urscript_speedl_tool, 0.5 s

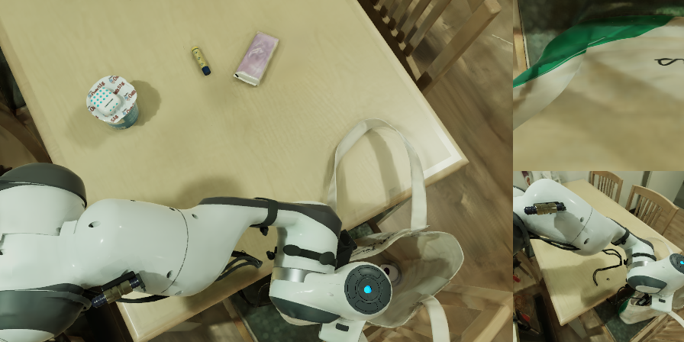R 158 1105 66, 0 100 4, 86 -2 50, 65. Camera 1032, 0 96 29, 100 0 0

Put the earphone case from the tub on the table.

speedl(in_tool([-0.012, 0.040, -0.169, 0.00, -0.02, -0.19]), a=5)
rq_move(67)
